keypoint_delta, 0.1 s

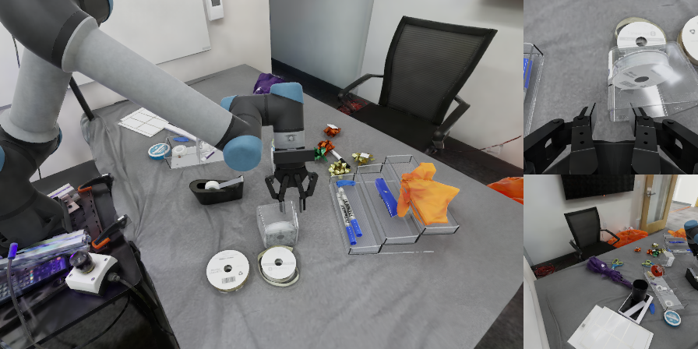R 47 543 466, 2 88 -48, -100 -1 -6, 38. Camera 613, -4 67 74, 100 6 0

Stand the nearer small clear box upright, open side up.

R500509495460500499536501503
